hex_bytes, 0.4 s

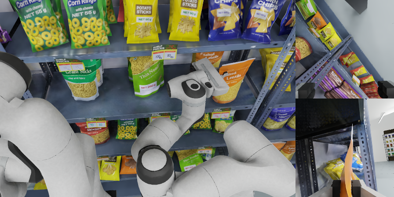R 354 660 776, 93 -5 37, 37 14 -92, 13. L -498 896 336, -15 88 45, -52 32 -79, 78. Camera 865, 0 74 68, 100 0 0

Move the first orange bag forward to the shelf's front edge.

80C7FC7E68087FE8049F4800800800800800800000
